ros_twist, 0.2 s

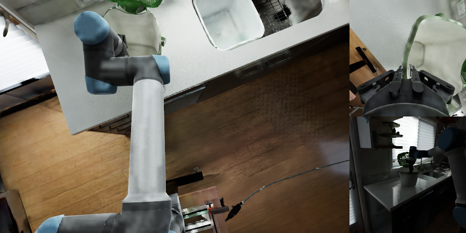R 720 -21 223, 17 -7 -98, 91 -37 19, 16. Camera 360 -129 919, 12 -3 -99, -25 -97 0

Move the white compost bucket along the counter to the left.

twist: {linear: {x: -0.056, y: 0.281, z: 0.000}, angular: {x: -0.02, y: -0.01, z: -0.32}}
gripper: {position: 0.000}
